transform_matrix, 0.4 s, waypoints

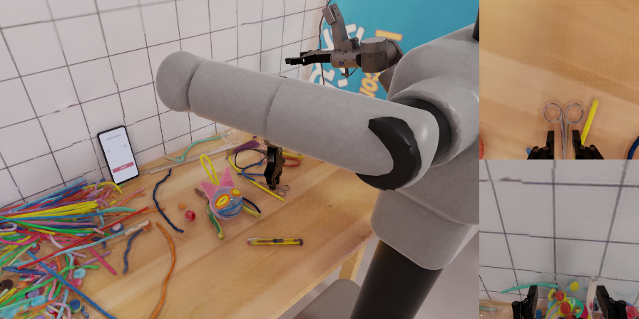R 574 -238 254, 95 13 -28, 13 -99 0, 70. L 365 37 16, -5 -2 -100, -40 92 0, 21. Camera -137 569 645, 62 -50 -60, -63 -78 0
right matrix: 0.276 0.130 0.952 0.574 0.032 -0.991 0.126 -0.238 0.961 -0.005 -0.278 0.254; gripper: 0.070
left matrix: -0.914 -0.402 -0.048 0.365 -0.402 0.916 -0.022 0.037 0.053 -0.001 -0.999 0.016; gripper: 0.021

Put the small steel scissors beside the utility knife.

left matrix: -0.915 -0.402 -0.047 0.366 -0.401 0.916 -0.020 0.038 0.051 0.000 -0.999 0.008; gripper: 0.020
